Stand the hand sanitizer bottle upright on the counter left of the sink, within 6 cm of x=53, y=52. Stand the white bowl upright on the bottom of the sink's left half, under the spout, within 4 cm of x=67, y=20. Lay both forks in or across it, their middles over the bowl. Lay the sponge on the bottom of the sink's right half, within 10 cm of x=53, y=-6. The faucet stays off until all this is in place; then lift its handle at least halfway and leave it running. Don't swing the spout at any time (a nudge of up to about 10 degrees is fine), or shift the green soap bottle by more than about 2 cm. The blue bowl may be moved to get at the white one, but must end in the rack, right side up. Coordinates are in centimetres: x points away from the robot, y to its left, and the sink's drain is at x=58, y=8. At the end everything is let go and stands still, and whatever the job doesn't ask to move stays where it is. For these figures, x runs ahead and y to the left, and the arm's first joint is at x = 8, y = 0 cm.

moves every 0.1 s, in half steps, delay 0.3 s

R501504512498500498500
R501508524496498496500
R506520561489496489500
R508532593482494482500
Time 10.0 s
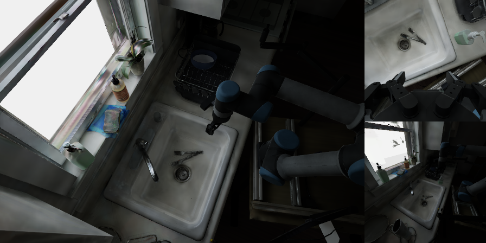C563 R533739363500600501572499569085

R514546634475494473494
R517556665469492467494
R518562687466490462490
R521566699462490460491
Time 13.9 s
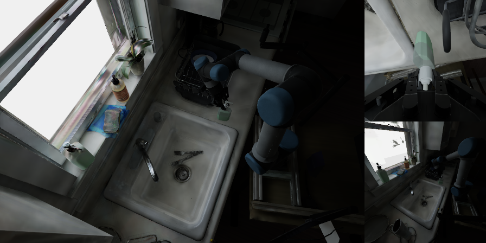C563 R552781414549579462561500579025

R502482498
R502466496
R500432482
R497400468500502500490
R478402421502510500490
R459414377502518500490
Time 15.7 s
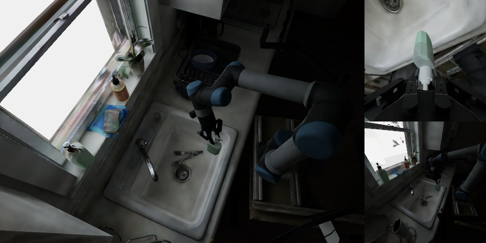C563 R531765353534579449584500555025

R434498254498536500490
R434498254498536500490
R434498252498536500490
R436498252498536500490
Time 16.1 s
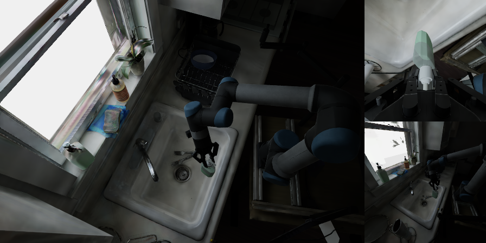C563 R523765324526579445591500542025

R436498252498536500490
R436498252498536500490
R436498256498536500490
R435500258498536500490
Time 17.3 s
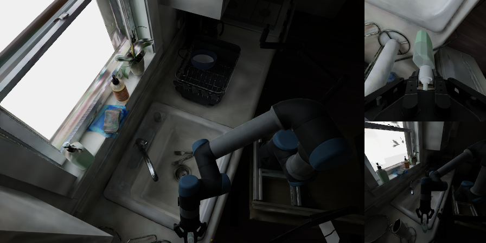C563 R501772246503579439600500504025

R494526481
R495514487
R495506491
R497502494
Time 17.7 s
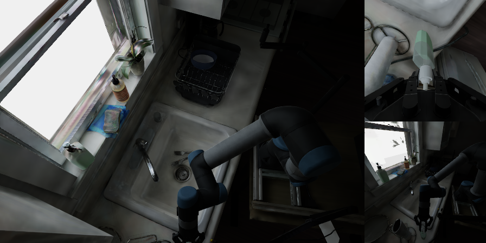C563 R500779239502579439600500504025

R496500496
R496498496
R496496496
R498496498
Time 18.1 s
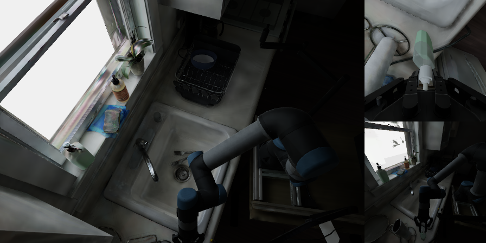C563 R500781238502579438600500504025

hold
hold
hold
hold
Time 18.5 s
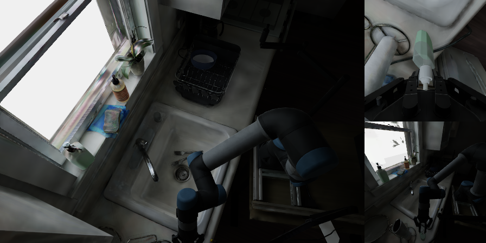C563 R499781238502579438600500504025

R502500500500500498535
R500500500500500498535
R500500500500500500535
R500500500500500500535
R499486510500500500526
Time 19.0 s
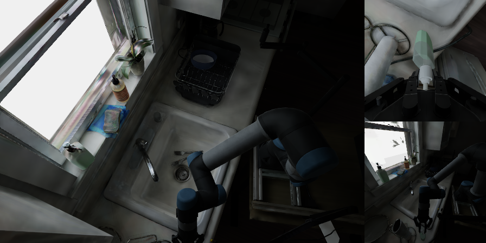C563 R499781238502579438600500504025

R500474520500500500511
R499444550
R498416576
R502406617506504499500
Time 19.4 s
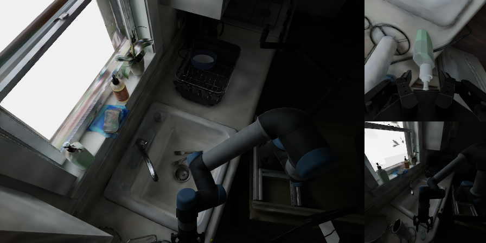C563 R499780238503579438600500504060

R508406652510508497500
R514418687519512496495
R521432713523516496495
R526444732527518495492
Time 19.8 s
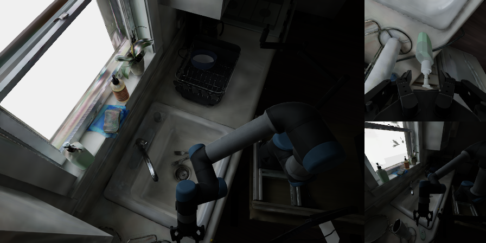C563 R499772246502579439600500503060

R528452742529520495493
R530460749531520493495
R530466751531520493495
R531474753531520493495
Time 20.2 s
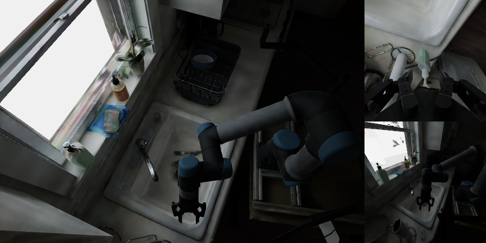C563 R500763270500584446600498497055

R531480755531520493494
R531486755529520493494
R531492755529520491494
R531496755529520491494
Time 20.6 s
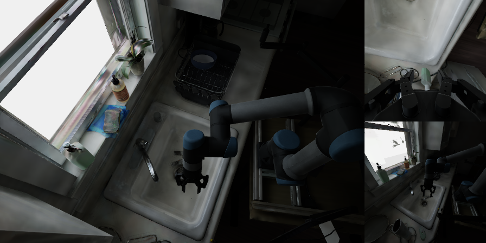C563 R503758300498590457599497488050

R531500755529520491495
R533500755531520491494
R531502755531520493495
R531500755531520493495
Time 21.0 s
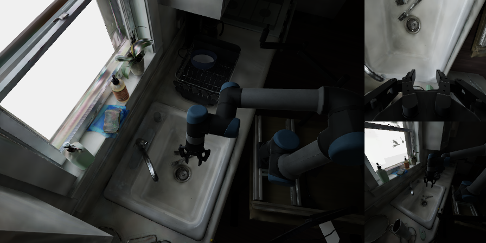C563 R505756330497595468598496480044

R529500755531520493495
R529498757531522493494
R529498757531522493494
R529500757531522493494
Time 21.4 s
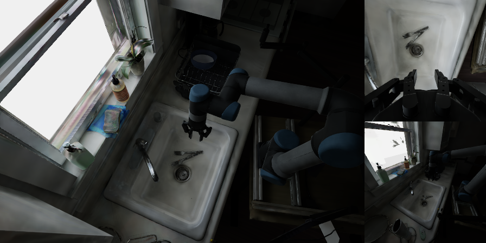C563 R509757361498598481596496471039

R529500759531520493494
R529500759531520493494
R529500759531520493495
R531502759529520493494
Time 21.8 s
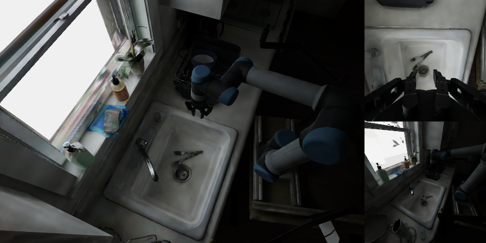C563 R512756391500600493592498462033

R531504757529522493495
R535510757529522493495
R537516755531522493494
R543524754531520493495
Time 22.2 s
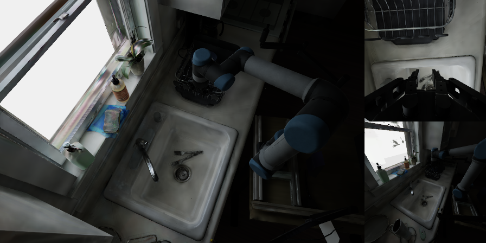C563 R515756422502600506589501454027

R545530754531520493494
R549534741529520493495
R548536728527518493495
R543532684523516494500
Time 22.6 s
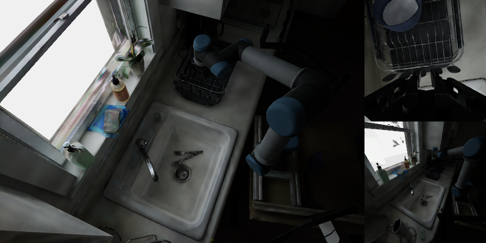C563 R519758452506598517585505447022

R535526645519512496500
R524520595512508497500
R516512558506506497500
R509508531
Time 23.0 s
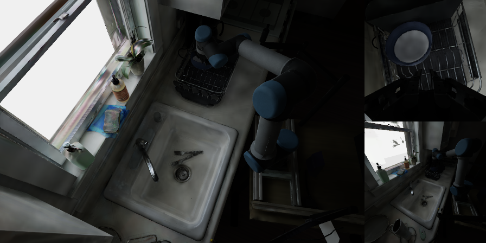C563 R524762479510596528581509441017

R506504517
R503504508
R503504506
R502502504
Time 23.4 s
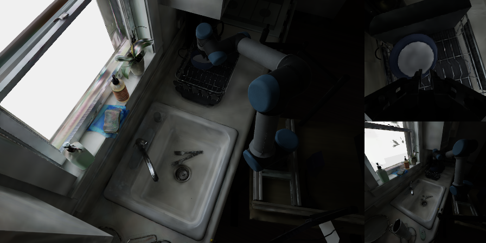C563 R526763487512594531579510440017

hold
hold
hold
hold
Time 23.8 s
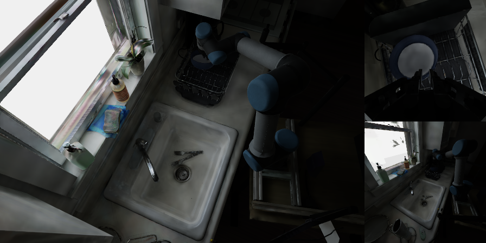C563 R526764488512594531579510439017

hold
R499510508502498504500
R498520516501498506500
R494548540501496512500
R492576559500496516500
R488600579500496522500
R484614591499494524500
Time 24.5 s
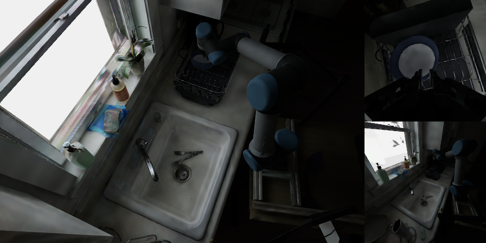C563 R526764489511594532579511439017

R471612581500496522500
R456606570500496518500
R442588550501496512500
R432572535501498508500
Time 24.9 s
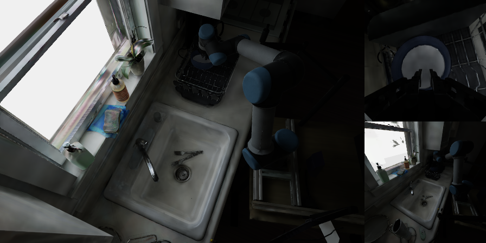C563 R525774498503595532579517441017

R433552523
R436536517
R442522512
R449514511
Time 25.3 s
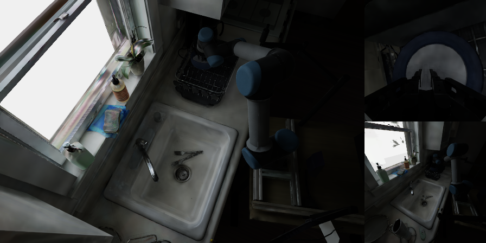C563 R519786505497595532578522442017

R463508508
R473506505
R500498498499498492500
R523492492496498485500
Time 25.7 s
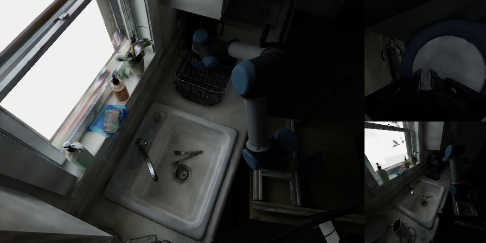C563 R512789507496595532578523442017

R562474481491496469500
R596458472489496457500
R605424457486494444500
R604394445485494436500
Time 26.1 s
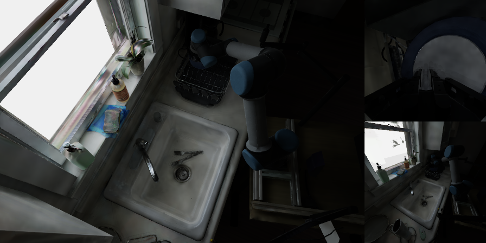C563 R512789507499595531579520442017

R586392447486494442500
R566396451487494450500
R542422464491496467500
R523448476496496479500
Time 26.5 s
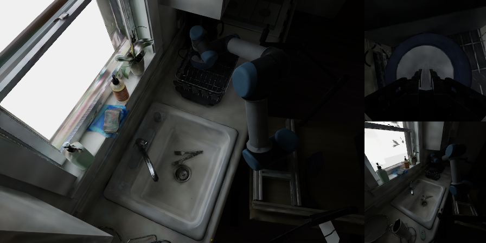C563 R523783503519595526582500442017

R511468487499498490500
R503480492
R500486496
R498490498
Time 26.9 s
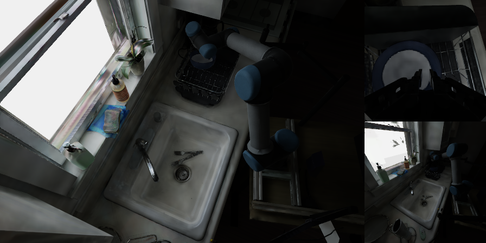C563 R530774498534592522581483444017

R498492498
R498494500
hold
hold
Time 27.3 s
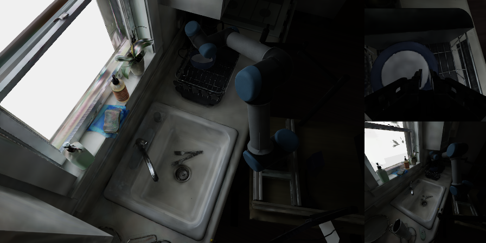C563 R530772498535591522581482444017

hold
hold
hold
R508512505495500493500
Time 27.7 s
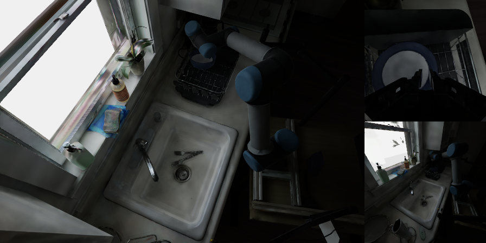C563 R530771497535591523581483444017

R515520512492500485500
R528540521483500472500
R541558529476500459500
R538562524478500461500
R532562518481502468500
R523558509486502478500
R514554499491500487500
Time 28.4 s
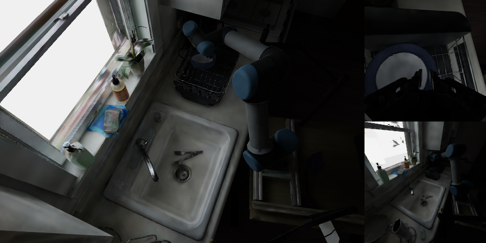C563 R533774500543588518579472446017

R509550495495500493500
R505546492
R503536492
R503530492
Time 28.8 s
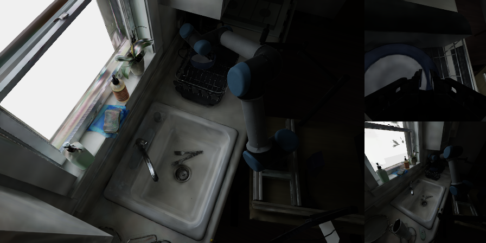C563 R536780501552584513576461447017

R503522494498500498484
R503518494498500498484
R502514496498500498484
R502512496
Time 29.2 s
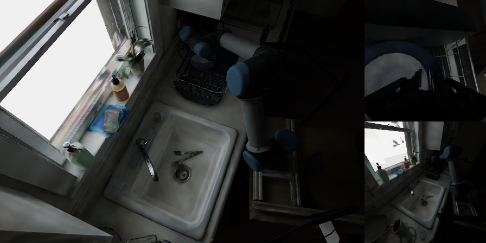C563 R536784501553584512575461447017

R502512496498500498493
R502510496498500498493
R502510496498500500493
R502510496
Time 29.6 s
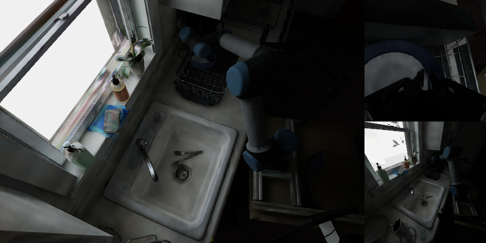C563 R536784501553584513575460447008

R502510496
R502510496
R502508496
R502508496
R498496498504500502493
R496486500512500503493
R492468501521500506493
R490452503529500509493
R488436495535500512493
R489426489539500512493
